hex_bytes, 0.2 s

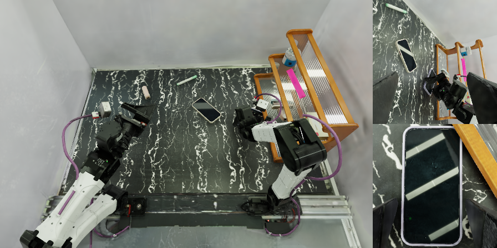R 278 939 554, 38 62 69, 88 -1 -48, 91. L -161 673 450, 25 16 96, 48 -88 2, 91. Camera 958, -2 86 51, 100 3 0

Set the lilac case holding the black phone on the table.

80A7F980580980B81D72B800800800800800800000
